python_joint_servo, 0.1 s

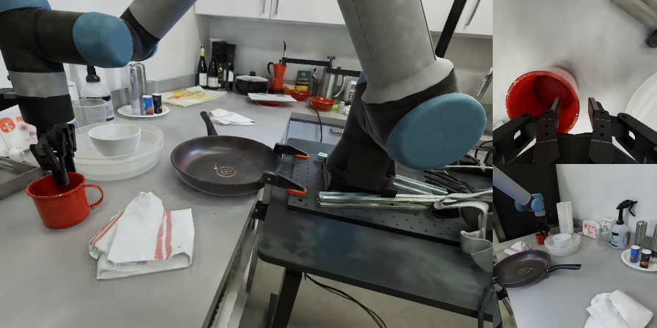R joints -172 -54 98 -133 -88 -22, 602 229 83, -1 3 -100, 50 -87 -4, 34. Camera 164 557 351, 17 -87 -46, -97 -24 9
arm.servo_j([-3.002, -0.949, 1.712, -2.324, -1.537, -0.381])
arm.gripper.move(0.034)

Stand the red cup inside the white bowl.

arm.servo_j([-3.002, -0.944, 1.713, -2.331, -1.536, -0.381])
